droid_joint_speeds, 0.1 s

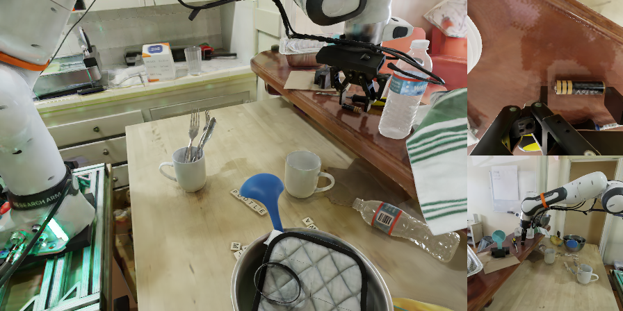R joints 14 40 -26 -78 26 122 -44, 763 -51 173, 15 8 -99, -43 90 0, 64. Camera 254 -590 496, 25 78 -57, 94 -33 -5

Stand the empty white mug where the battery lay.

[0.01, -0.06, -0.02, 0.00, -0.03, -0.07, 0.02, 0.28]
